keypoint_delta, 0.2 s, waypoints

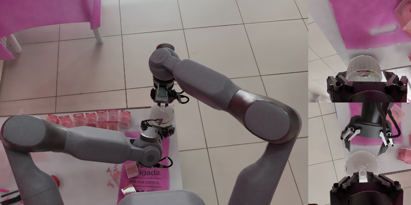R 28 984 465, 0 100 0, -100 1 7, 17. L 16 1054 421, 15 77 62, -97 0 23, 87. Camera 1116, -1 90 44, 100 1 0

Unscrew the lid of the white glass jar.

R516500504481500499515500498 L500498502497500500505499499
